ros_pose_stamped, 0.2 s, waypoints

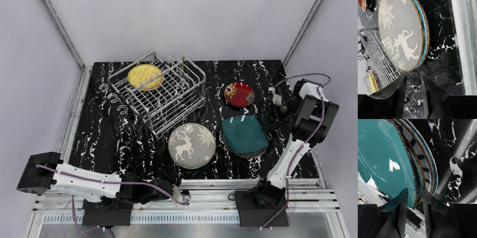R 305 -375 67, -5 59 -81, 14 -80 -59, 19. L 97 46 105, 51 -63 -58, -62 21 -76, 21. Camera -169 11 963, 50 1 -86, 0 -100 -1
right_pose: {position: {x: 0.3046, y: -0.3746, z: 0.0667}, orientation: {x: -0.948, y: -0.072, z: 0.001, w: 0.311}}
right_gripper: {position: 0.0189}
left_pose: {position: {x: 0.0970, y: 0.0456, z: 0.1048}, orientation: {x: -0.440, y: 0.774, z: -0.450, w: 0.073}}
left_gripper: {position: 0.0209}

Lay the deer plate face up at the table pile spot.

right_pose: {position: {x: 0.3046, y: -0.3702, z: 0.0696}, orientation: {x: -0.945, y: -0.068, z: 0.001, w: 0.319}}
right_gripper: {position: 0.0197}
left_pose: {position: {x: 0.1079, y: 0.0370, z: 0.0936}, orientation: {x: -0.413, y: 0.789, z: -0.437, w: 0.128}}
left_gripper: {position: 0.0200}
